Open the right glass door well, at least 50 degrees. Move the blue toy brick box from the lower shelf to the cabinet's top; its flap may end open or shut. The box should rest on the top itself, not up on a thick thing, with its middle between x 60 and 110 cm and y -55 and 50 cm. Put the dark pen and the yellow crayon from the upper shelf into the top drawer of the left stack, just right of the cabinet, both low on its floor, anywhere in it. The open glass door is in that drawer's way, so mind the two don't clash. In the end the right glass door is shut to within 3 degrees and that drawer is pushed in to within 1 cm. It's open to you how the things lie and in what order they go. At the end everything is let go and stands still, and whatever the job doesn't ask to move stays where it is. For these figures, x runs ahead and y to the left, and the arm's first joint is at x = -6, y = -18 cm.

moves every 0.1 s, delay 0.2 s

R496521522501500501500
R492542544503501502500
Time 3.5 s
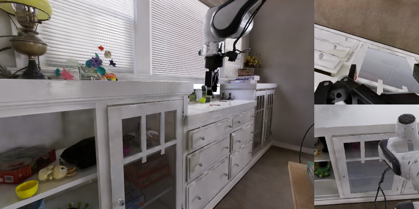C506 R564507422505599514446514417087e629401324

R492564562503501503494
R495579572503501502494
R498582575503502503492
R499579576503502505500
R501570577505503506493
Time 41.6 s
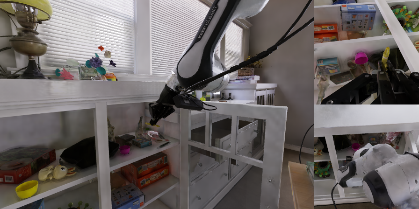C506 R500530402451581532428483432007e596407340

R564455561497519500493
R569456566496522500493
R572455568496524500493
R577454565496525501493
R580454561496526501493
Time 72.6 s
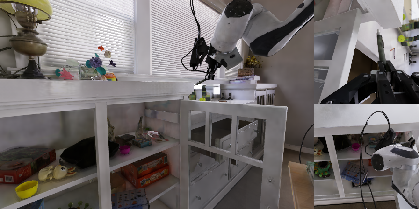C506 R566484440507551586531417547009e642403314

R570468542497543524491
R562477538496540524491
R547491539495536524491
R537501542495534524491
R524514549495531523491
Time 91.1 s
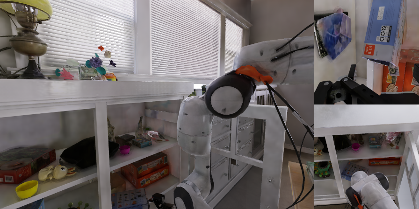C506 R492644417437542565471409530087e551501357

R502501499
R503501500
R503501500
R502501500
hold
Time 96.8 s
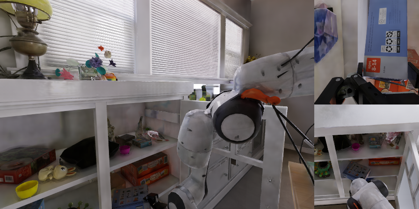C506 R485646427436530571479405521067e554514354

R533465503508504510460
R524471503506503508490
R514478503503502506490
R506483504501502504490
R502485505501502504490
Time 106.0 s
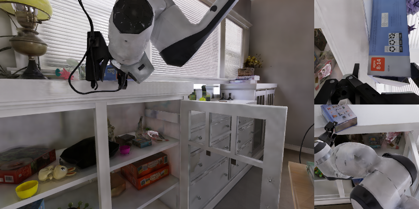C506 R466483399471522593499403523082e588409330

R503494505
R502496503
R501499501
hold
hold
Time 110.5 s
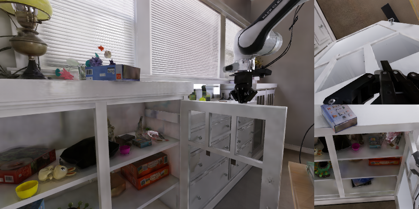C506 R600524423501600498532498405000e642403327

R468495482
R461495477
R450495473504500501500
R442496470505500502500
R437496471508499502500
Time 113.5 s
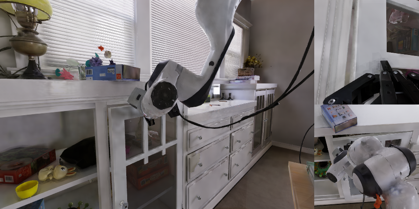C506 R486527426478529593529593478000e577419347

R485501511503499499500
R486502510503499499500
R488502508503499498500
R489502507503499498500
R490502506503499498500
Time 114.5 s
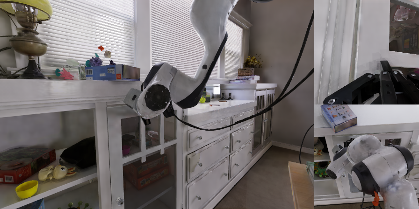C506 R481527430477527593528594479000e574421348

hold
hold
hold
R500498501
R500498501
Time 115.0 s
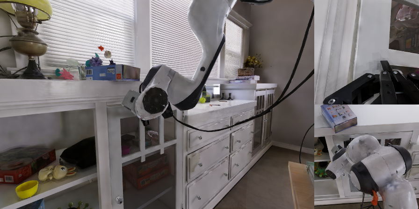C506 R480527430477526594530594481000e573422349

R500498501
R500498501
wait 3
R510498490500500501520
R520498478500500501520
R530498468500501501538
R539497459499501501529
R546497454499501502540
R550497452498502502532
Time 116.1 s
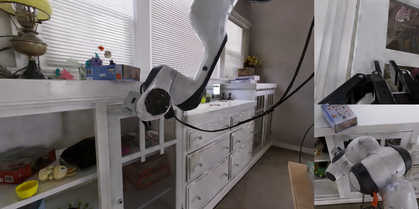C506 R482527427477525594531594483024e574421347

R541497463498502502524
R531496475499502502515
R523497485499502502507
R518499490499502503500
R516501491498502503500
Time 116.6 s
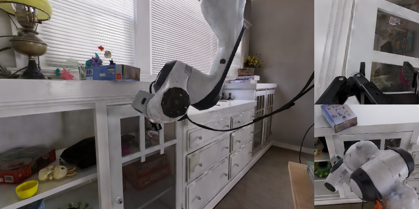C506 R491527416476525594532593483061e579416342

R514501492498502502500
R512500492499502502500
R508499495
R504499497
hold
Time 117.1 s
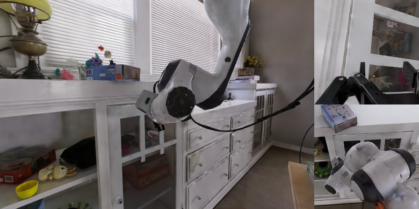C506 R494527414477526594530594482061e580415341

hold
R499501502
R499501502
R499501501
R498501500
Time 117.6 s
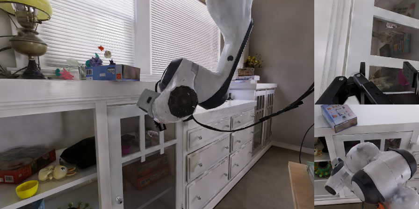C506 R496526414478525594529594481061e581414340

R498501500
R498501500
R498501501
R498501501
R498501501
R498501501
R498501501
R498501501
R499501501
R499502500
R499502500
R499502500
R499502500
hold
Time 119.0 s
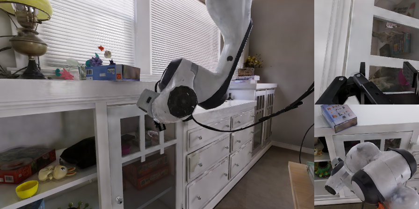C506 R495526414478526594529594481061e581414341

done
